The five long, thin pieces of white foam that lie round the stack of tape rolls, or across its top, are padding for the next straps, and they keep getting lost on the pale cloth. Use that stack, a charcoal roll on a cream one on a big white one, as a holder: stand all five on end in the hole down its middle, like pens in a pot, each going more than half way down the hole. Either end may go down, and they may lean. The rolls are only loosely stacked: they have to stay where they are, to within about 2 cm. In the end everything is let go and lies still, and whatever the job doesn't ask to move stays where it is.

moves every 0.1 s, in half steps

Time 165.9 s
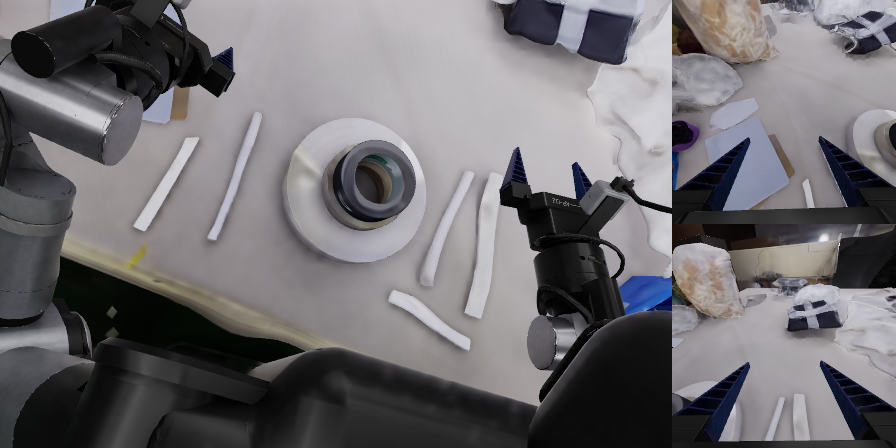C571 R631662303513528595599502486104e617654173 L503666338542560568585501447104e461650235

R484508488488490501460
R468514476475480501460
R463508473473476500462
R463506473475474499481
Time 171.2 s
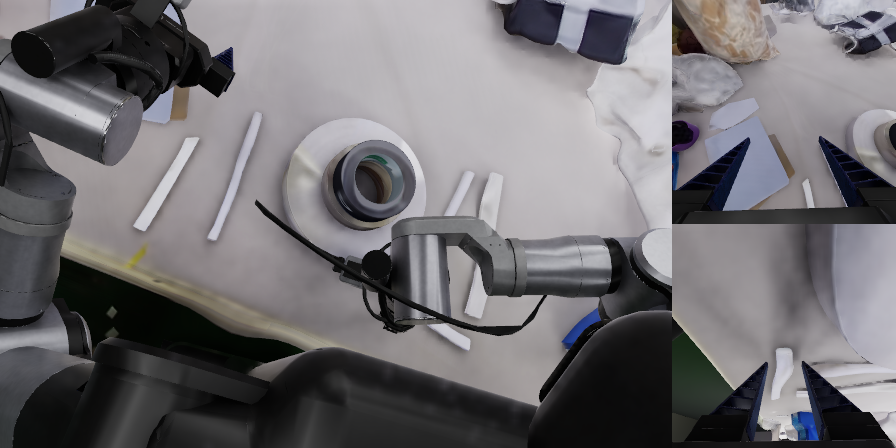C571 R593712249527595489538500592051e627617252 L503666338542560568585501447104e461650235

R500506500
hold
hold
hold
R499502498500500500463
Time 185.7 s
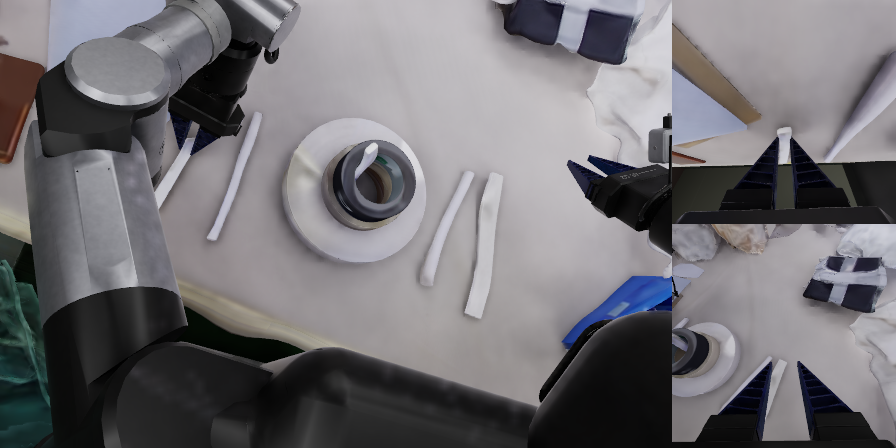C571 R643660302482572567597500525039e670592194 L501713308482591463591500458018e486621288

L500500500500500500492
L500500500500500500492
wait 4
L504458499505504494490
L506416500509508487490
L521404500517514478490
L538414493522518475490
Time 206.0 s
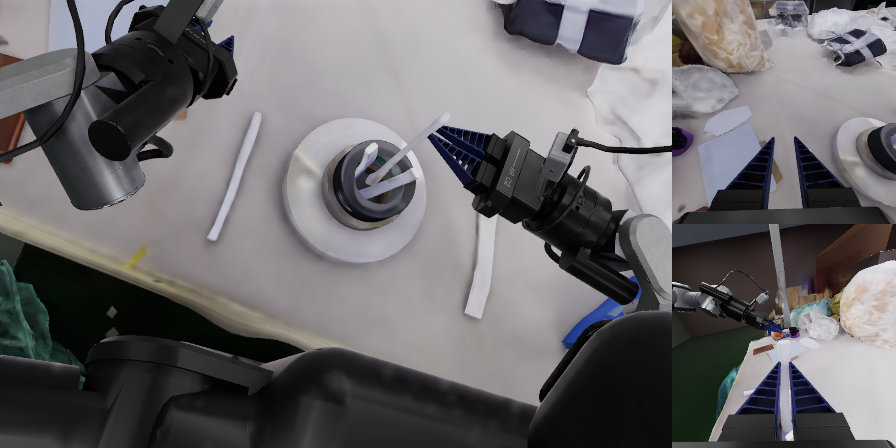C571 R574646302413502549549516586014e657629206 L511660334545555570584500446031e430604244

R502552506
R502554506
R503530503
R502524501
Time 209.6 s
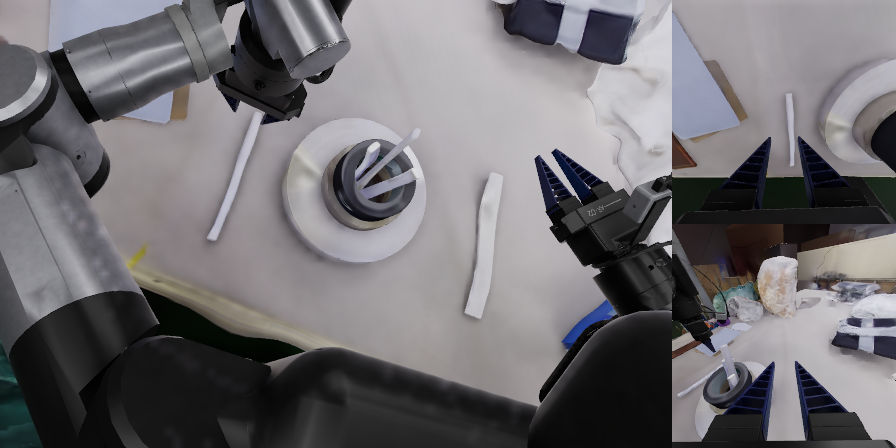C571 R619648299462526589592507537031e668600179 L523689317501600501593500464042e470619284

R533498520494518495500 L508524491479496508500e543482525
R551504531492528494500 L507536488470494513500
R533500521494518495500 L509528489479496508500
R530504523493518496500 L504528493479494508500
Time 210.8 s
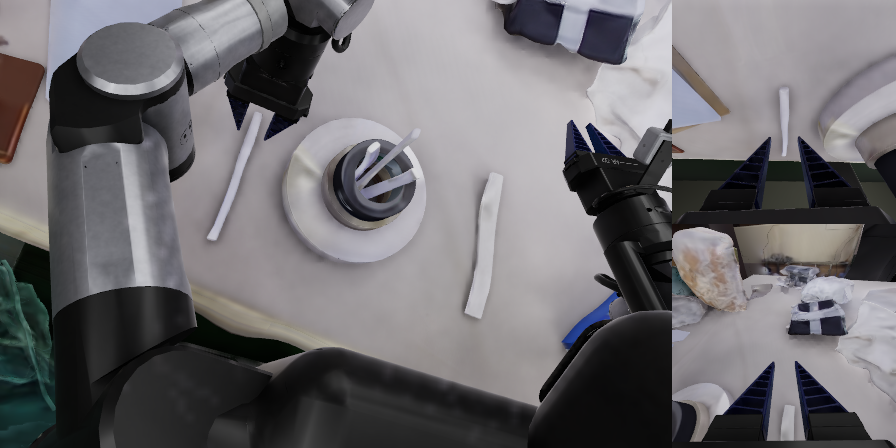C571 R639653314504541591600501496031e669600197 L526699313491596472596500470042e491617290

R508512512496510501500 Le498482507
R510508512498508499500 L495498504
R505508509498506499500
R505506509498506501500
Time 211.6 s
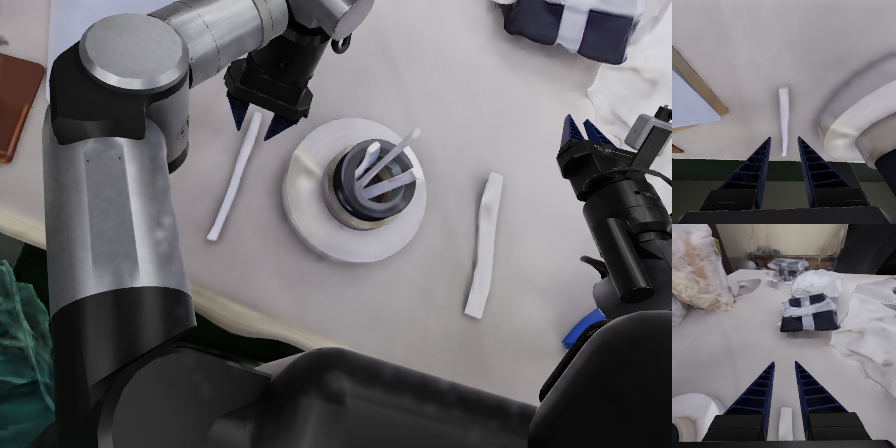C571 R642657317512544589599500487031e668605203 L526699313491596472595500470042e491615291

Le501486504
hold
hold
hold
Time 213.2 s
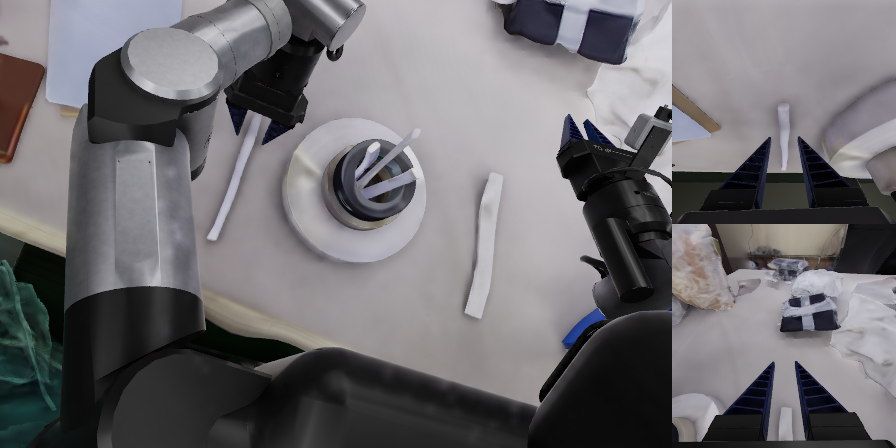C571 R642657317512544589599500487031e668605203 L526708314491596472595500470042e497617290

L498514499
L499516498
L498516499
L499514498
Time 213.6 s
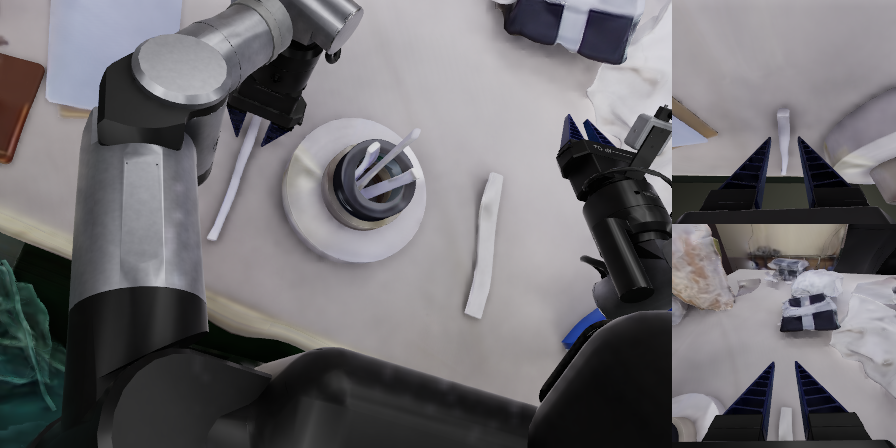C571 R642657317512544589599500487031e668605203 L526711315491596472595500470042e498618289

L498514499
L499510498
L498506499
hold
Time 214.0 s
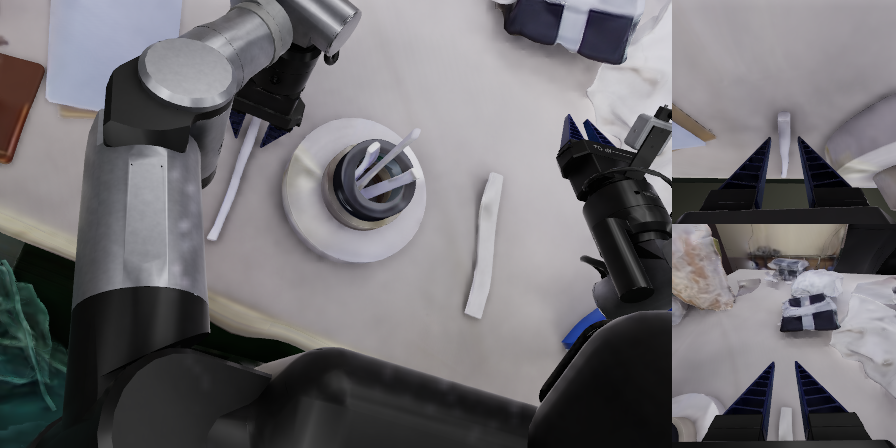C571 R642657317512544589599500487031e668605203 L526712315491596472596500471042e499619289

hold
hold
L499502498500502500466
L499502498500500500466
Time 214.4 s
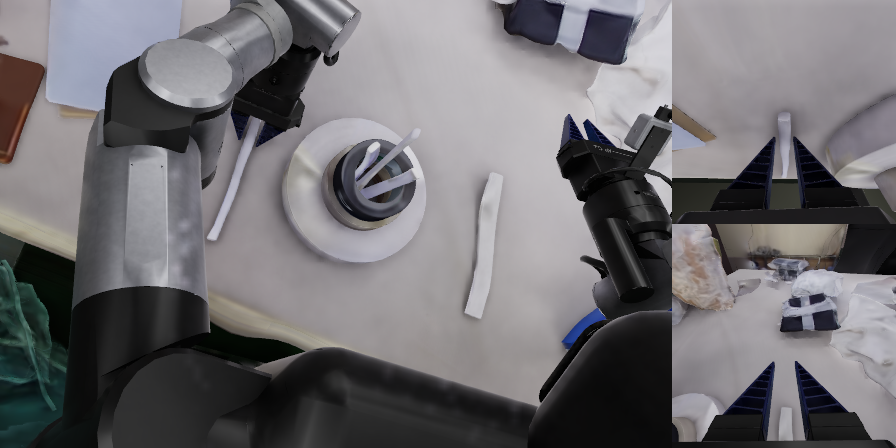C571 R642657317512544589599500487031e668605203 L526713314491596472595500470019e499619289

L500500500500500500479
hold
hold
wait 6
L504460507500510500500
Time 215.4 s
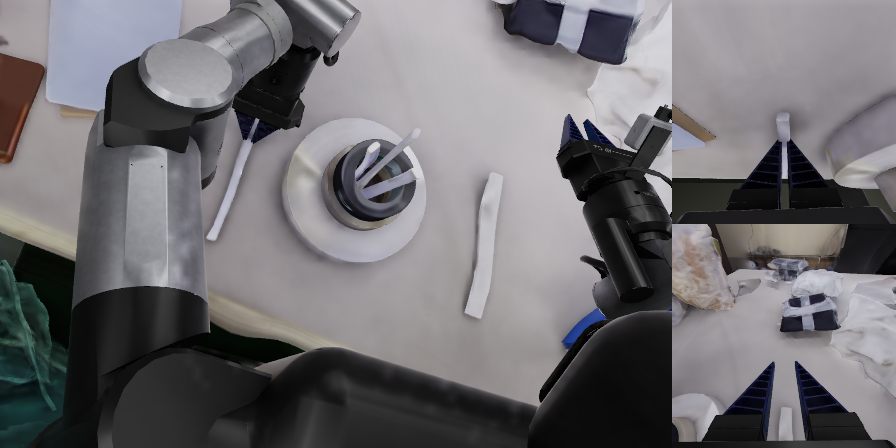C571 R642657317512544589599500487031e668605203 L525711314490596472595501469010e500618289

L509418516500518500500
L523404522499530498500
L530412518499538498500
L536420510507536496500
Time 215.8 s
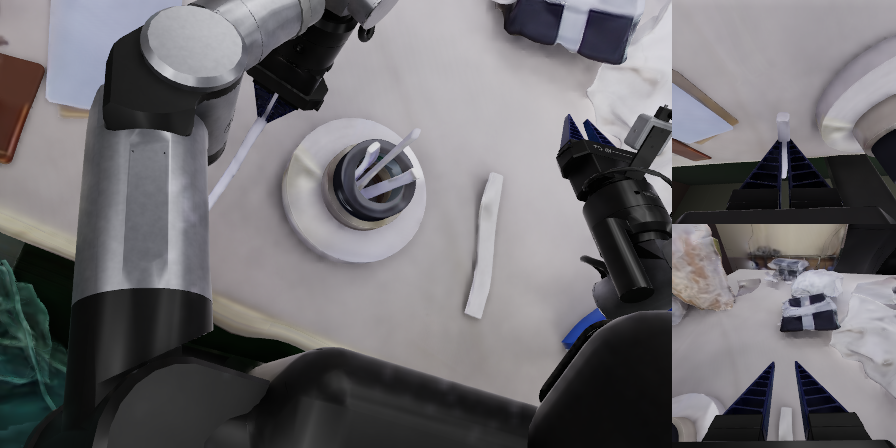C571 R642657317512544589599500487031e668605203 L530693318485596475586500449010e499610292

L534426502512534492500
L530436495519530488500
L531446493524526482500
L530450489523528481500
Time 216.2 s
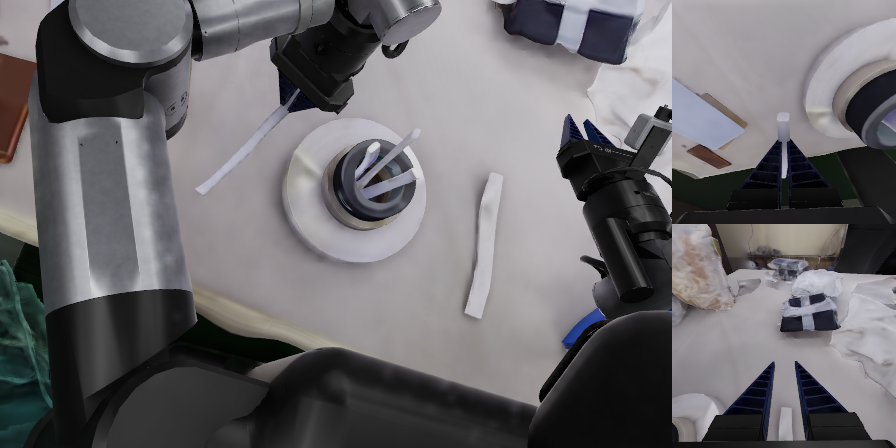C571 R642657317512544589599500487031e668605203 L536680318491599492574501433010e489602294

L529452485522528481500e446458499
L531452485521526479500e447458497
L529452485521526479500
L532454482520526477500
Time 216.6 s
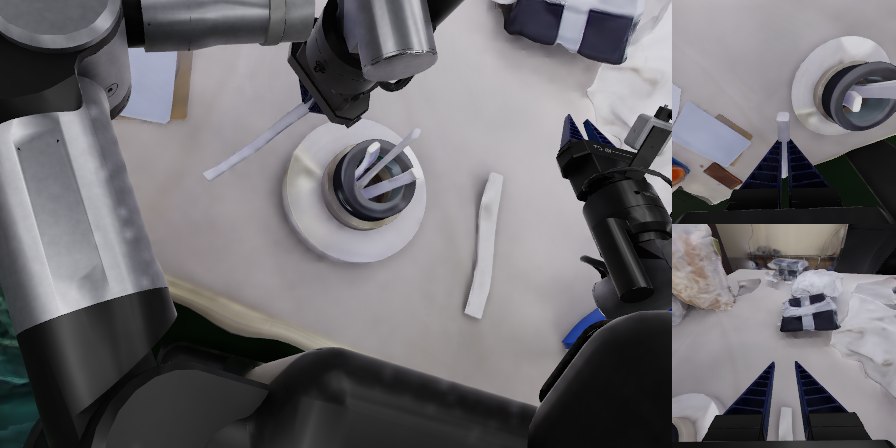C571 R642657317512544589599500487031e668605203 L542670316507599508560503420010e478595293

L531454478520526475500
L531454476517526474500
L531456476515526475500
L532456476515526475500
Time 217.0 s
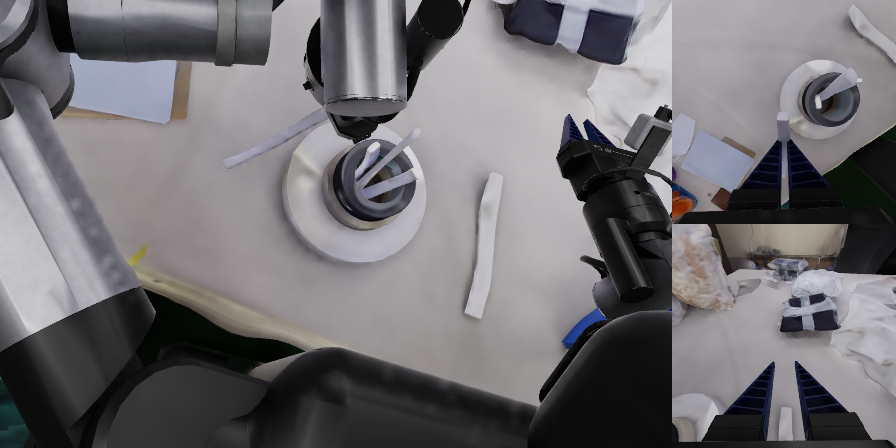C571 R642657317512544589599500487031e668605203 L549661312527595518545504411010e468592289

L531456476515526475500
L531458476513526473500
L532458474510524472500
L531460472509524472500
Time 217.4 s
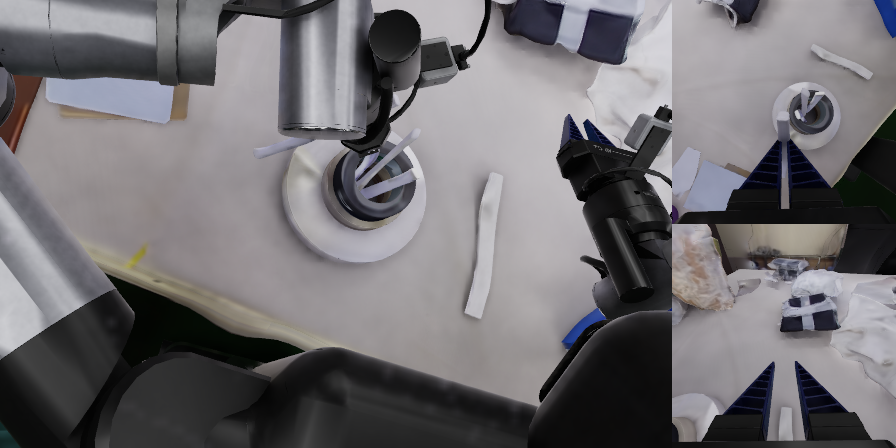C571 R642657317512544589599500487031e668605203 L556652307549585519529505404010e459590285

L531460472509526472500e461508474
L531458472508522471500e461510474
L533458470507518469500
L535456465509512466500
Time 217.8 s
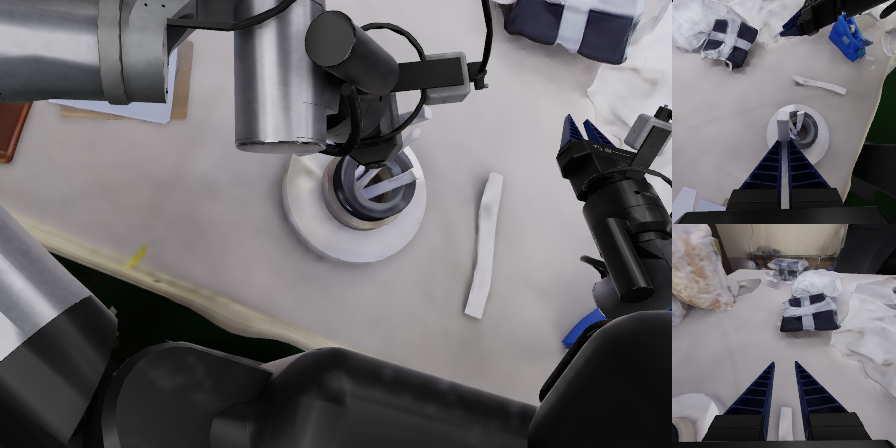C571 R642657317512544589599500487031e668605203 L563642301569570516515507401010e452591279

L541454461508506462500
L543456454506504463500
L542460452506504463500
L530478462504504472500
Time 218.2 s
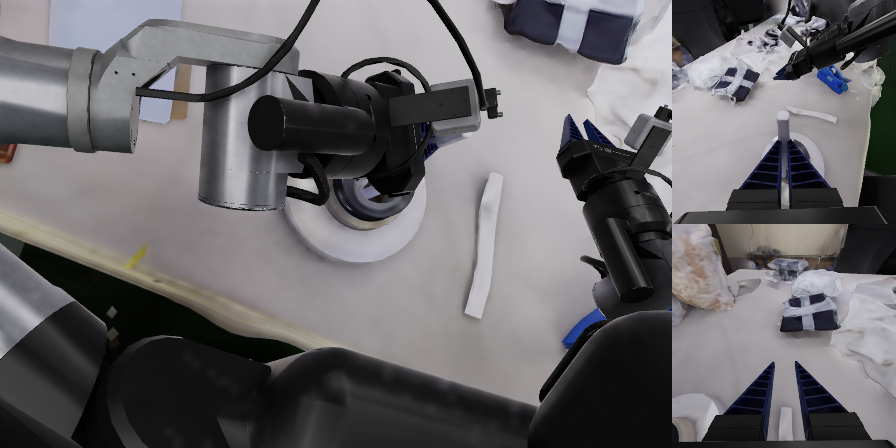C571 R642657317512544589599500487031e668605203 L571634294585550518515509402010e447594275

L519496473501502483500
L514502483501502489500
L510500485502502491500
L509500489500500492500
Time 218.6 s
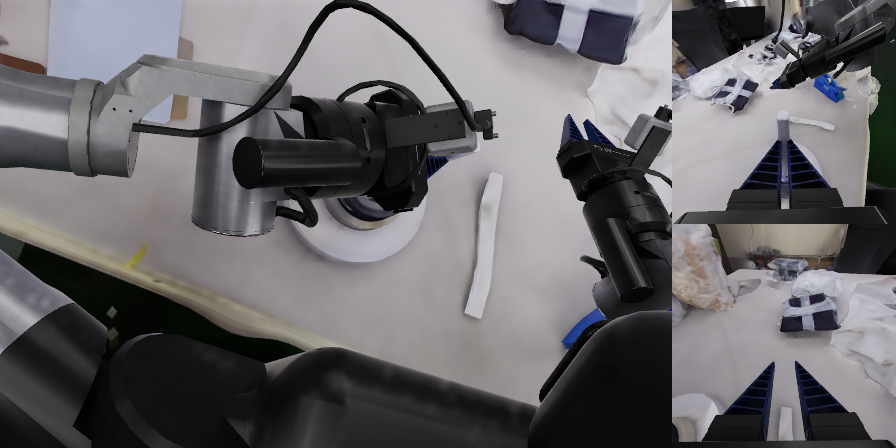C571 R642657317512544589599500487031e668605203 L574633291589541517514510402010e446600274

L509500489500500492500
L509500489502502491500
L509498487500502492500
L506500492
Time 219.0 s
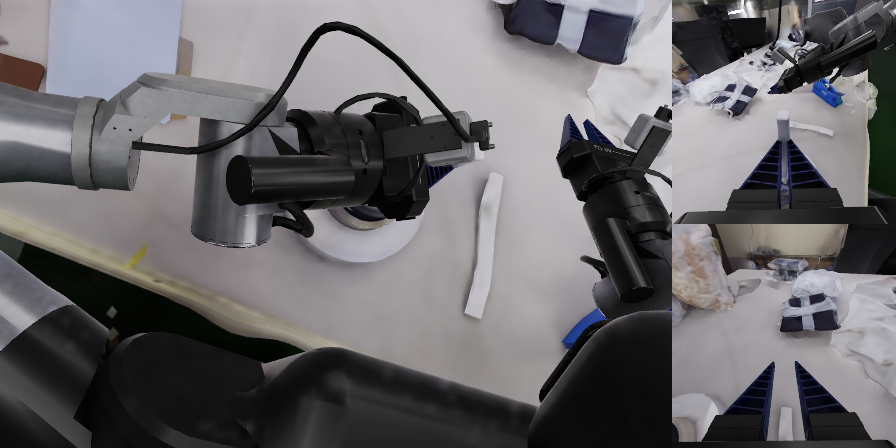C571 R641657317512544589599500487031e668605203 L576633289592536517514510402010e446605273

L503498497e501516496
Le499512496
hold
hold
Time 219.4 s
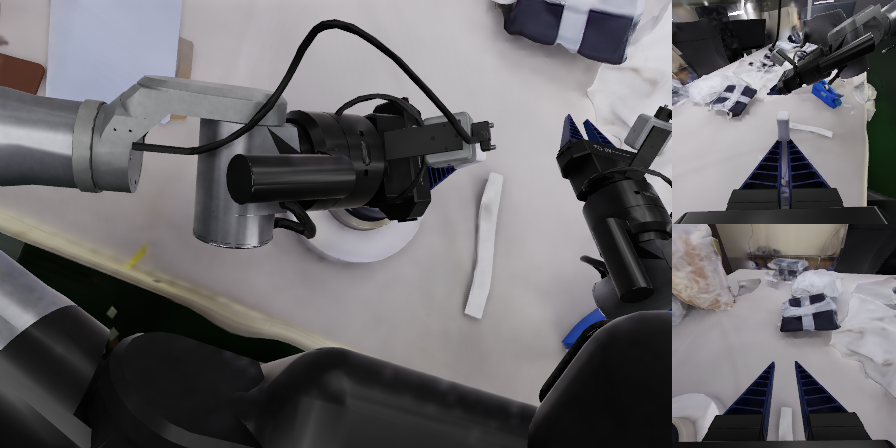C571 R641657317512544589599500487031e668605203 L577633288592535517514509401010e447606272

hold
L504506505495500504500
L509510510488502510500
L507536510493502506500
L502560506
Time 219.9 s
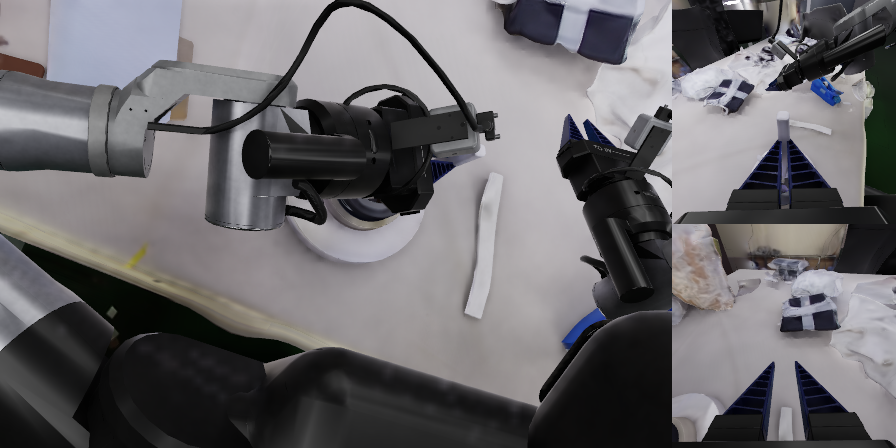C571 R641657317512544589599500487031e668605203 L578638290591539514513506401010e449607274

L497562497
L499560498
L500568500
L498552499
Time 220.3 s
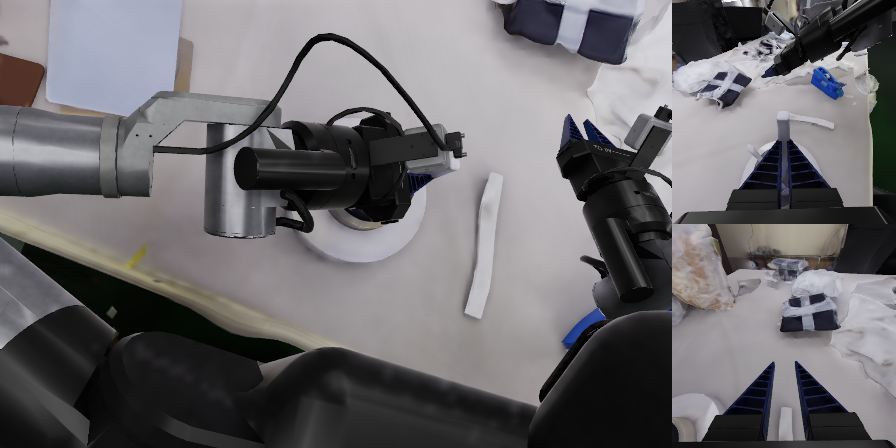C571 R641657317512544589599500487031e668605203 L578650289591540514513505401010e449615271

L498548501
L500550500
L498552501
L500528500
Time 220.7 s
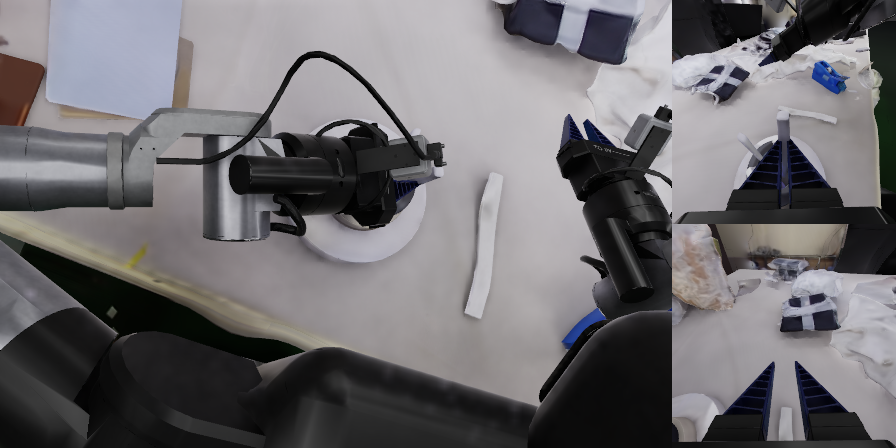C571 R641657317512544589599500487031e668605203 L577659289591539514513505401010e449619269

L500524500e503520491
L500524500
L501524502
L500520500
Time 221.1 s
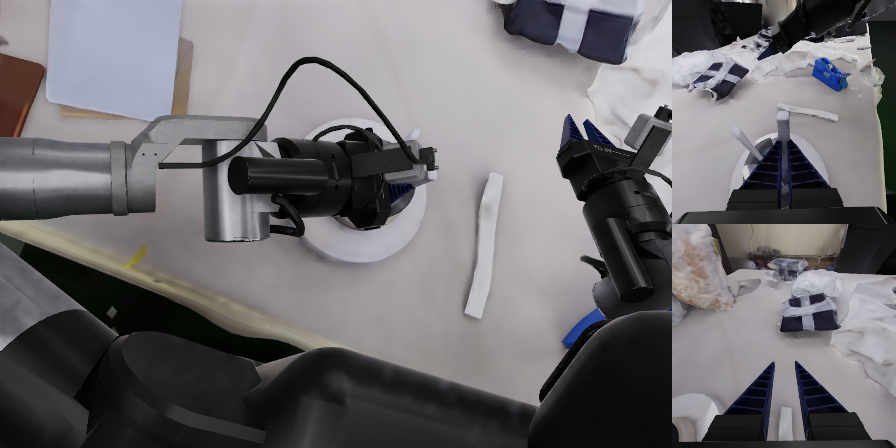C571 R641657317512544589599500487031e668605203 L578663290591540514513505401010e450622268

L500518500
L500516500
L500512500
L500512500
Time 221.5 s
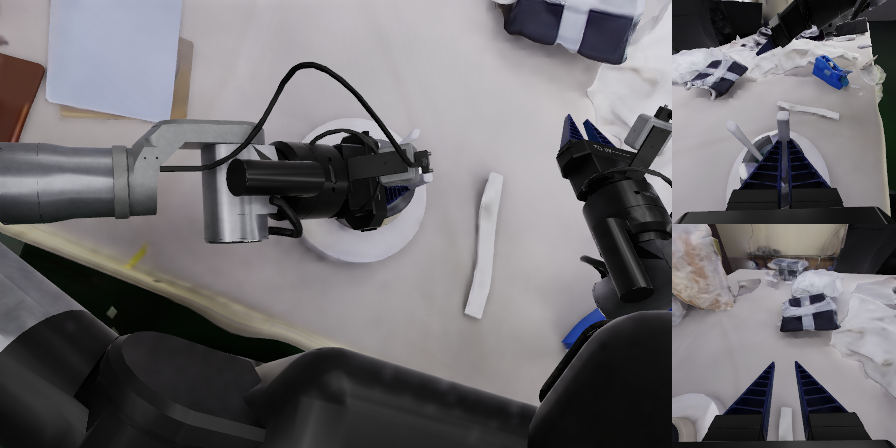C571 R641657317512544589599500487031e668605203 L578667290591540514513505401010e450624267

L500512500
L500510500
L500506500
hold
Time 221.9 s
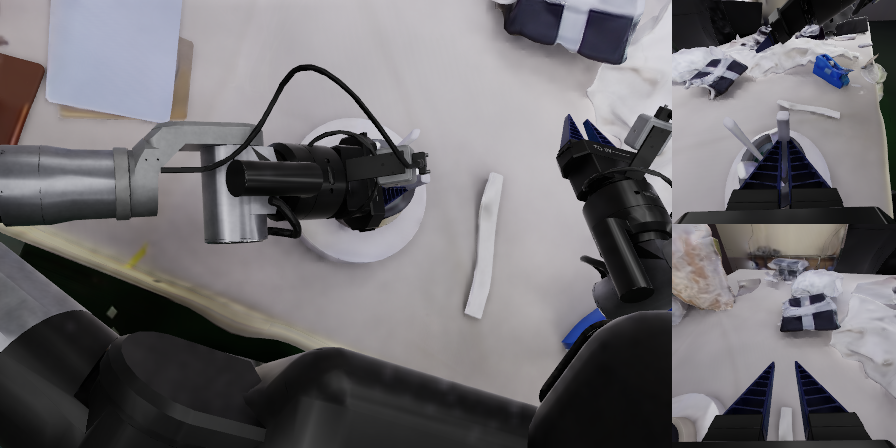C571 R641657317512544589599500487031e668605203 L578668290591540514513505401010e451624267

hold
hold
R505522503484504503528 L500500500500500500521
R510546505468506505528 L500500500500500500522
R514540513470506505516 L473488502500496500514
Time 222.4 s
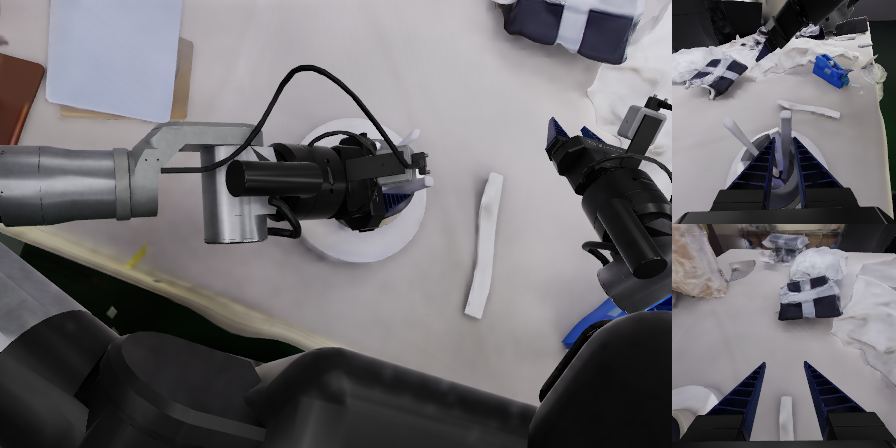C571 R642663317513557581599501484058e667603208 L577668290591540514514505401030e450623266

R514532513476504503500 L445476506498492501500
R514532511478504502500 L435468507498490501500
R511518507486504502500 L461478501
R507518502486502502500 L466486518500490500500
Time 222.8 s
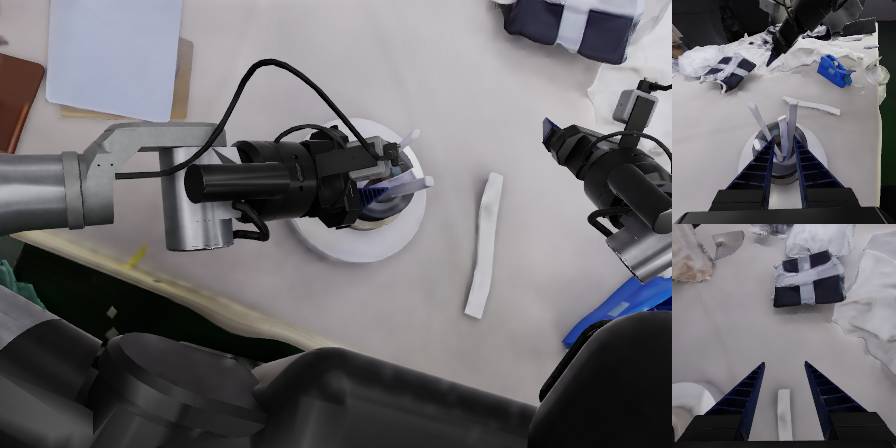C571 R644669319513568572598501482059e666602215 L566664291589540520520504402030e442617261

R506530498480502504500 L455486538500480500500
R508534500478504504500 L445486547498476501500
R507522502486504502500 L463490530498484501500
R504522499486504502500 L462490534501486502500
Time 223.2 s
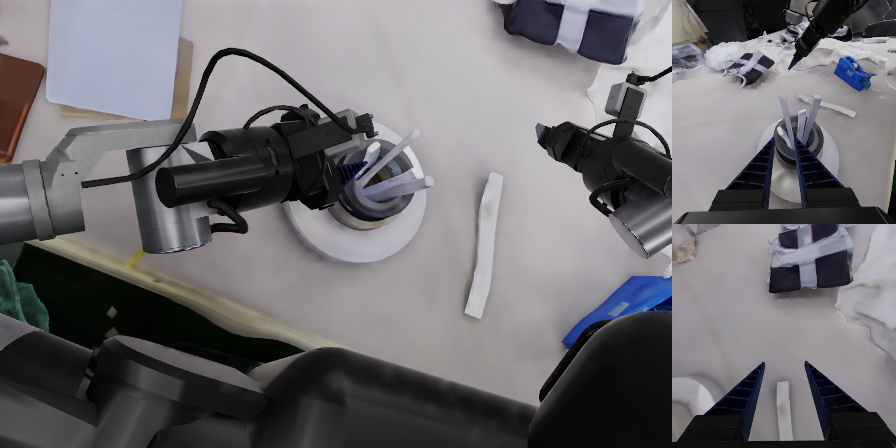C571 R645675318512578562598501480059e664603220 L557661299586541531533504406030e437615255

R502530491480502504500 L454490543498480501500
R503532491476504505500 L448490551498476501500
R505520494484504503500 L466492533498484501500
R502520493486502502500 L466492533500484500500
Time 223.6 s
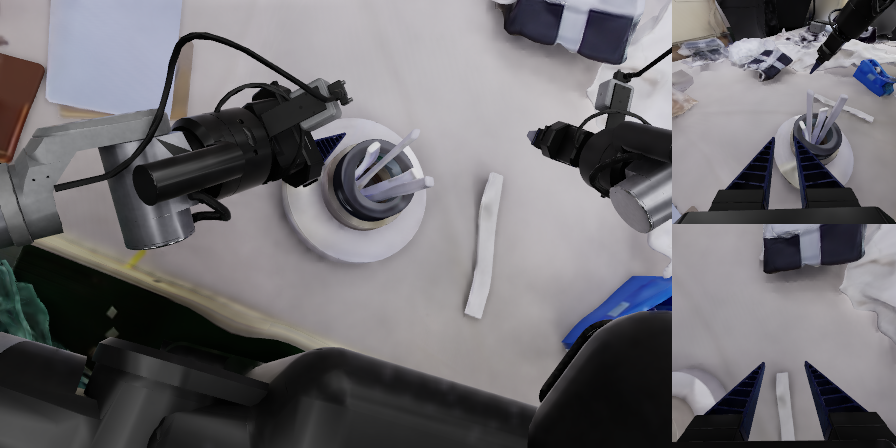C571 R645680316511585552598501478059e662603224 L550660307581541541544503410030e435613251

R498528486480502504500 L455490545498480501500
R497530484478504504500 L448492551498478501500
R500518492486504502500 L465494537501484502500e497506482
R500520487484504503500 L465496535498484501500
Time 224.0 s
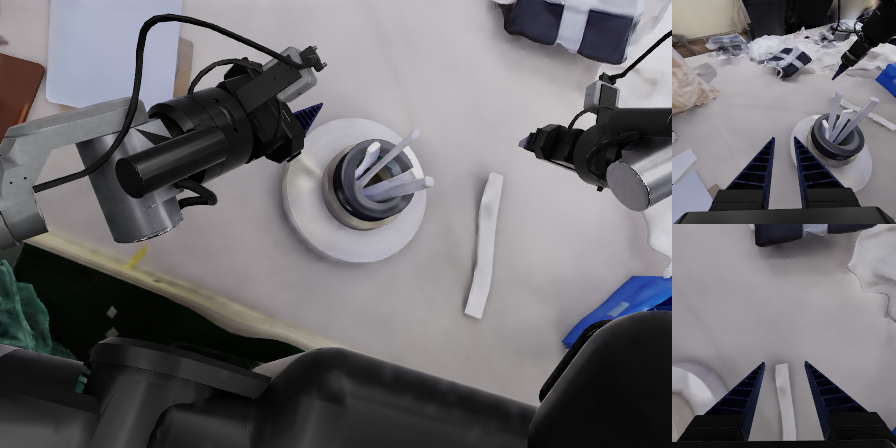C571 R644686313509592538597500476059e658605230 L540658316574542552557502418030e433614246

R497526482479502506500 L457492546498480499500
R496528480477504507500 L447494555498476501500
R499516488486504502500 L465496537500484500500
R496516487486502502500 L465496535500484500500
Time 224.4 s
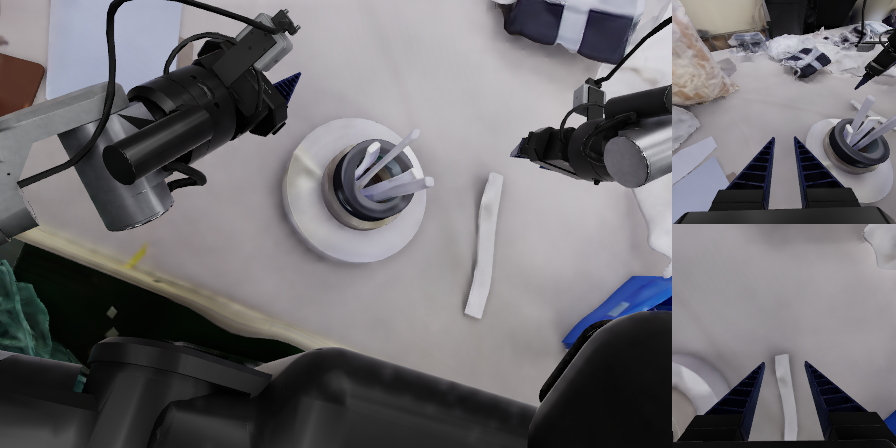C571 R643690310507596527597500474059e655606234 L533657324568542560566502425030e433615244

R494524479479502506500e476518524 L455498547498478501500
R496526478479504506500 L451498552498476501500
R498516486487506504500 L465496537500484500500
R498514486487504504500 L472500531500488500500
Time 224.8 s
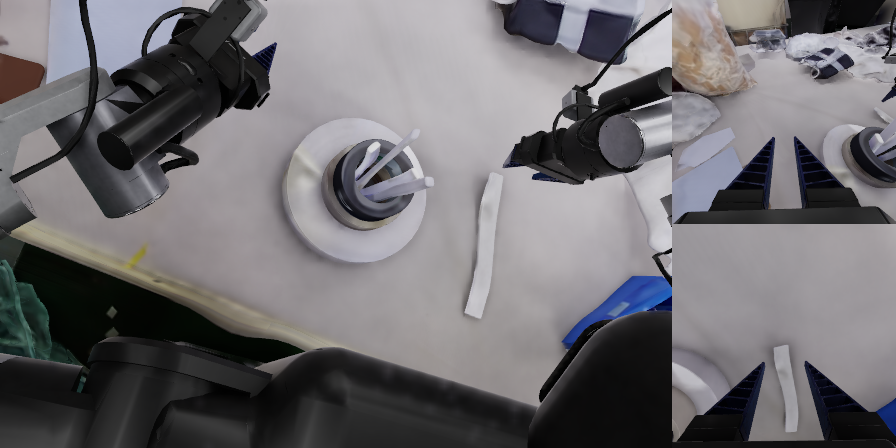C571 R642695305504599513596500472059e650609238 L524657334558543569576501435030e434618242

R495512489487502504500 L473506529499486498500
R497512488488502503500 L477506528499488498500e511526495
R497508490492502502500 L482504522498490501500
R500508492492502502500 L483502520500492500500
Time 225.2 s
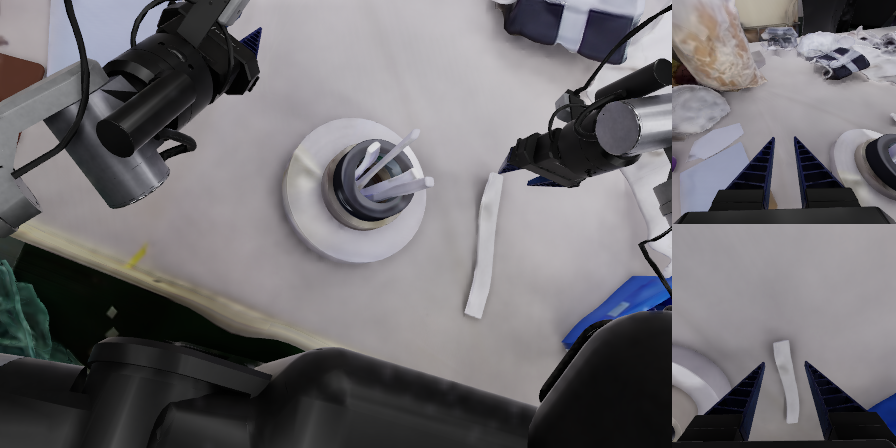C571 R641697303502600506596500471059e648610241 L519659338553544573581501441030e435621242

R498506494494500502500 L487500514500494500500
R499504496496500501500 L491502511500494500500
R498504494496500501500 L493500511
R498504494496500501500 L493502511499496498500
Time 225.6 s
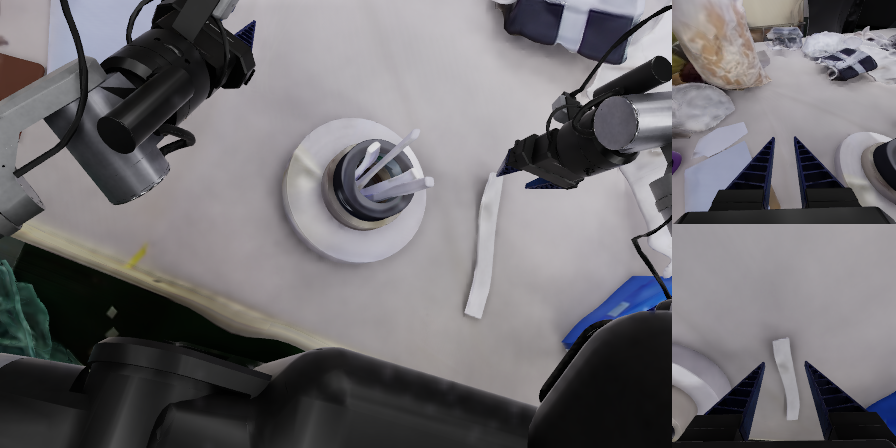C571 R641698302500600502596500471059e646611243 L517659341550543575583501444030e436623242

R498504494494500502500 L491500511500494500500
R497504497 L492500509
L495498506
L499498502
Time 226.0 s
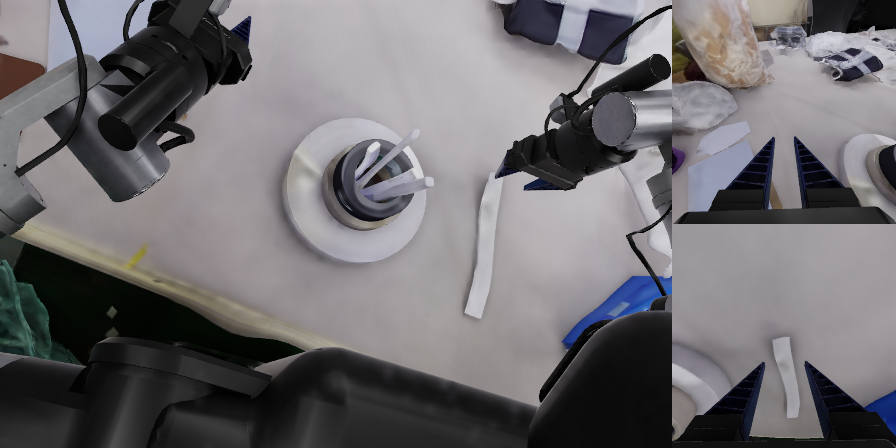C571 R641699301500600500596500470059e645611244 L516660342548544576584501446030e437624242

hold
hold
R495520491500492500500
R491536484500486500500
R491542478498486499500
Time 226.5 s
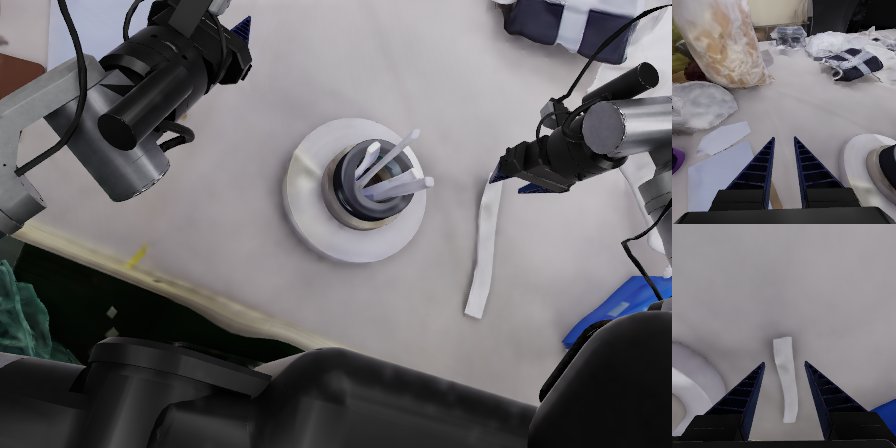C571 R640703300500600500597500476060e645613243 L516660342548544576584501446030e437624242

R494526487498492501500
R496520495
R501522498
R501524498
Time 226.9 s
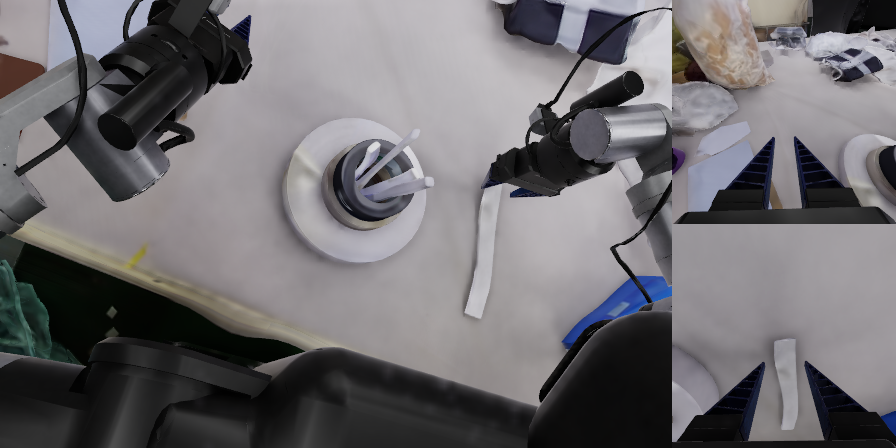C571 R639708299499600500598501479060e643615243 L516659342548543576584501446030e437624242

R503520497
R501518498
R501518498
R501518496
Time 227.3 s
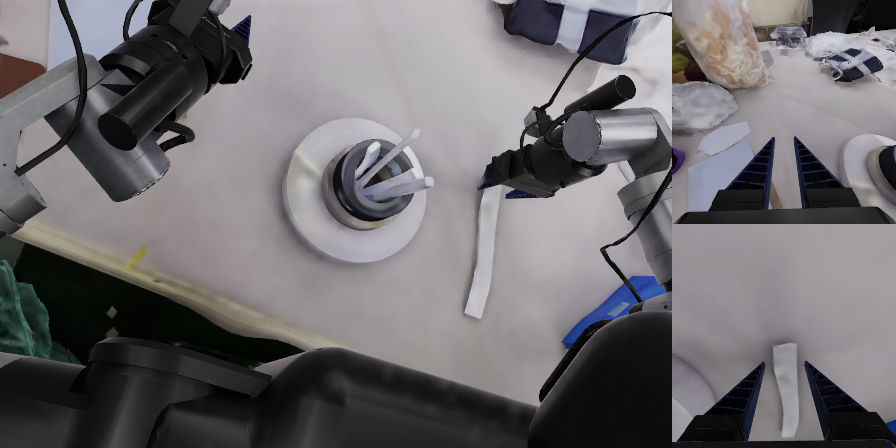C571 R639710299499600500598501479060e642616243 L516659342548543576584501446030e437624242

R503516495
R501510498
R501504498
hold
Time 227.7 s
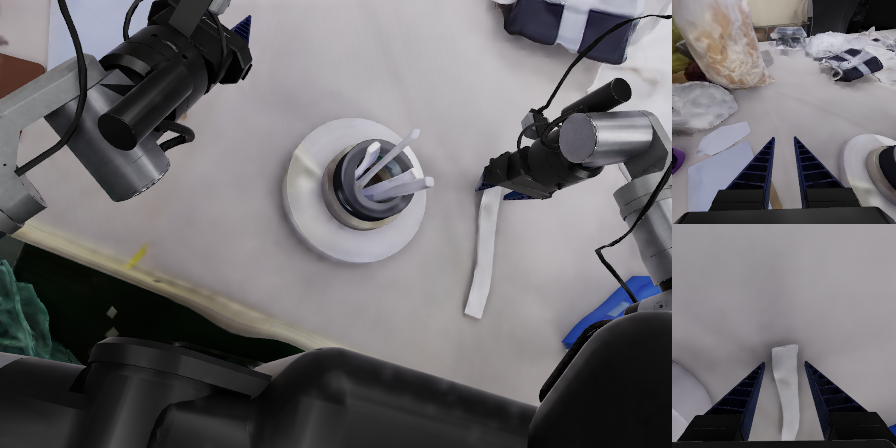C571 R639712299499600500598500479060e641617243 L516659342548543576584501446030e437624242

hold
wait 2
R502502499499500498465
R502500499500500500465
R500500500500500500479
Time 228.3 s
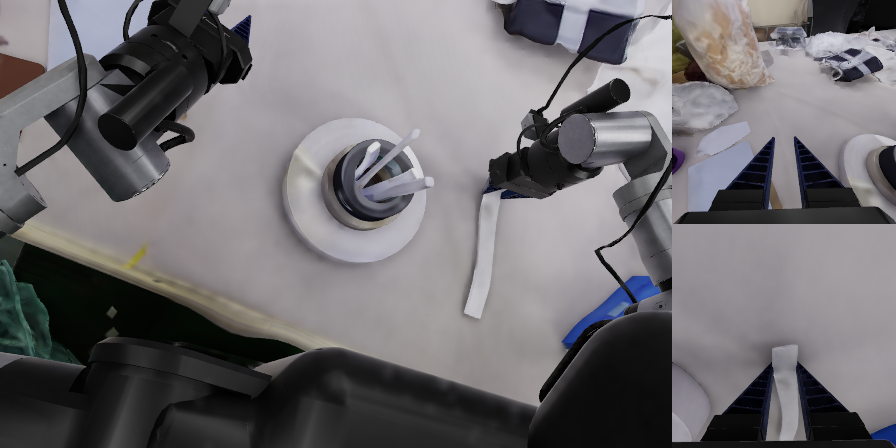C571 R639712299500600499598500479033e642617243 L516659342548543576584501446030e437624242

R500500500500500500492
R500500500500500500493
R500500500500500500493
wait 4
R503462510508494498490
R506422519515490495490
R508412533524484495504
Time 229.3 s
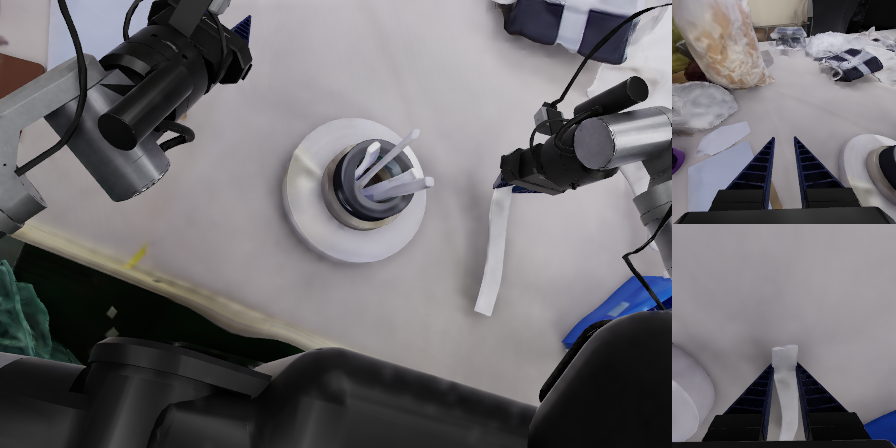C571 R640703301502600507599499483032e648613239 L516659342548543576584501446030e437624242

R504420541530478495500
R501422539534476494500
R498422536532476495500
R494424531530478497500
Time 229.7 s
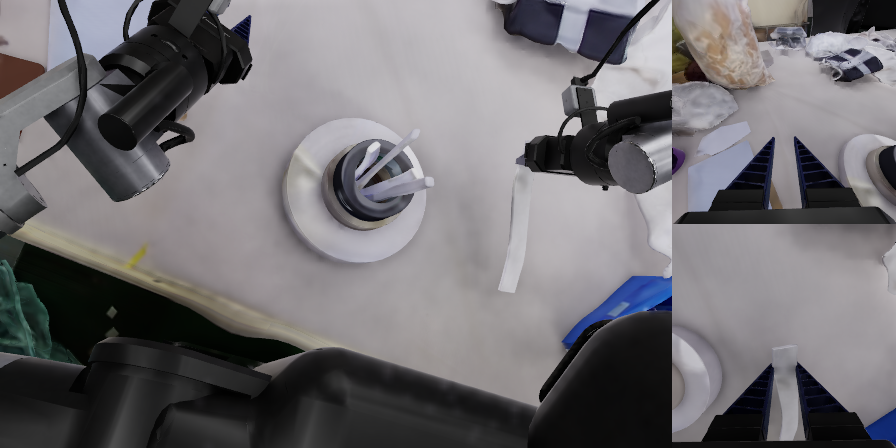C571 R641689308503596527600498497032e656606232 L516659342548543576584501446030e437624242

R494422531533478499500e534482452
R489422526532476501500e531484449
R484422523532476503500
R483420522532478503500
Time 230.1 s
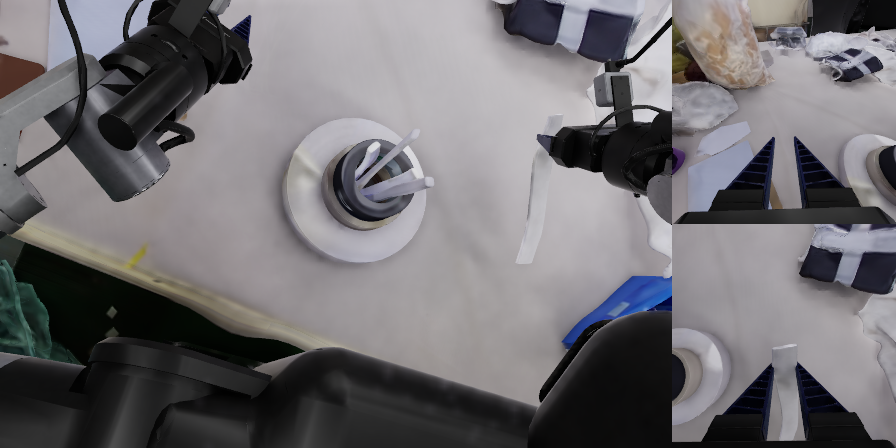C571 R639672315496587550599497513032e663601222 L516659342548543576584501446030e437624242

R480422516530478504500
R473422514530478504500
R472424510531478506500
R466426504531478507500
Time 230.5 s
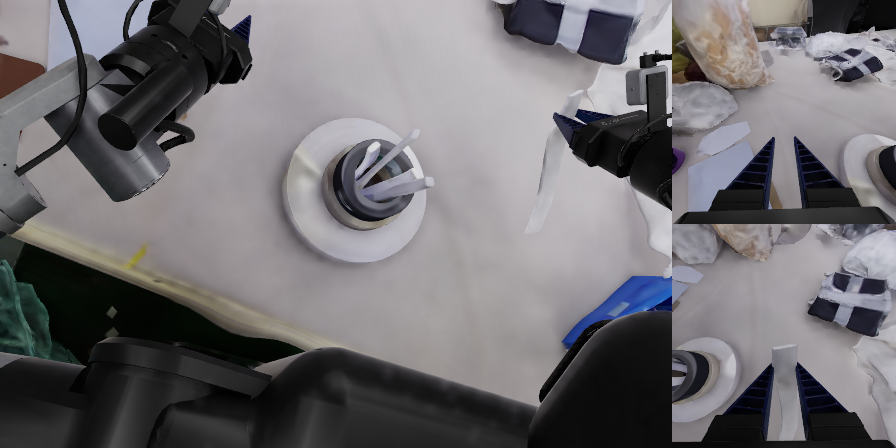C571 R633654318482571568595495530032e668596211 L516659342548543576584501446030e437624242

R465426502531478507500
R458430498529476508500
R457432496528478510500e506492463
R454434493529478512500e504498463
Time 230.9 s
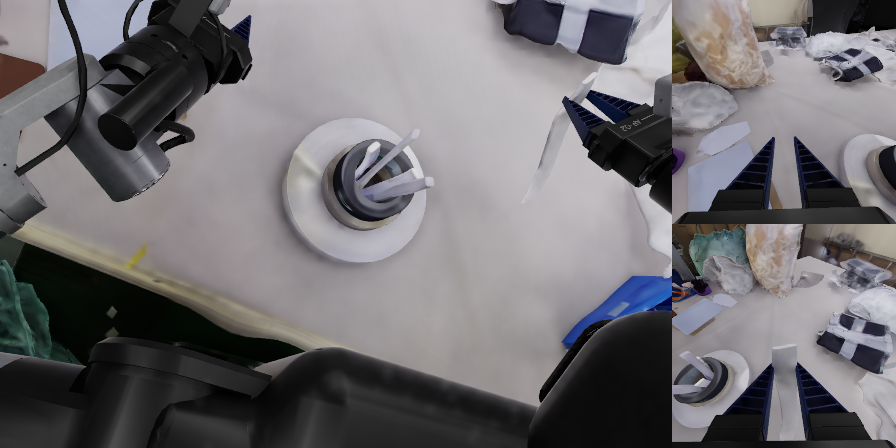C571 R624639318465552578589493545032e670593203 L516659342548543576584501446030e437624242

R453436491529478512500
R450440487527478513500
R447442484525478515500
R446446480525478515500
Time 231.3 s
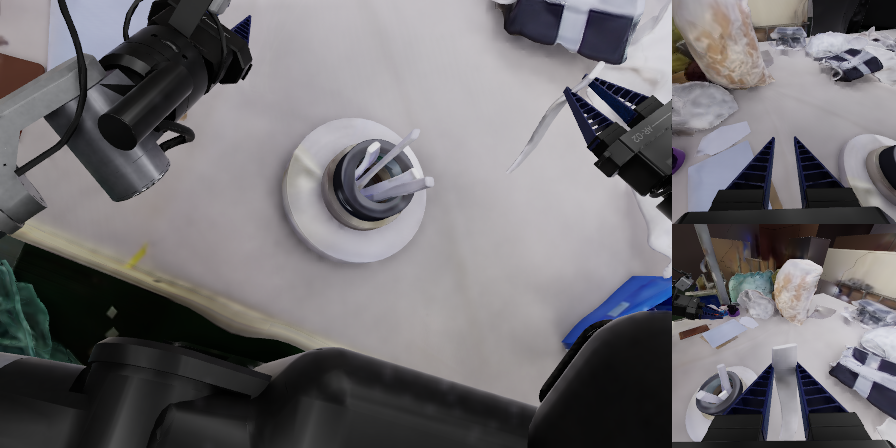C571 R613626315447532579581490558032e670596197 L516659342548543576584501446030e437624242

R444448479526478517500
R441452476525478520500
R439454476523478520500
R441460476515488514500
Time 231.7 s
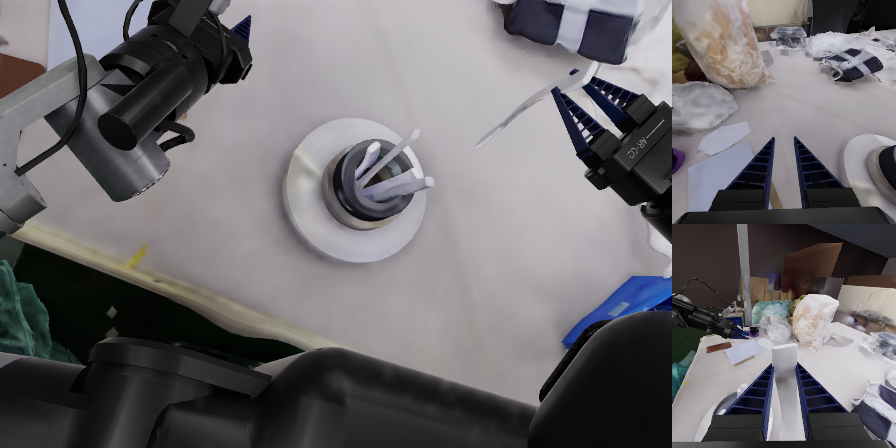C571 R602617311433513573572489568032e667610195 L516659342548543576584501446030e437624242

R443464475506496507500e495514497
R437470469502496501500e504490499
R458478479
R458486477
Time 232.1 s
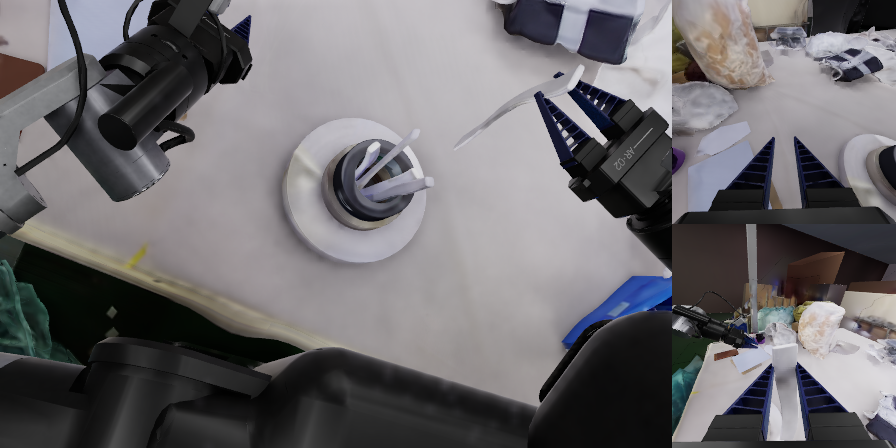C571 R591611306432508573572490569032e667609195 L516659342548543576584501446030e437624242

R446484474
R431482464
R452490472
R448494472
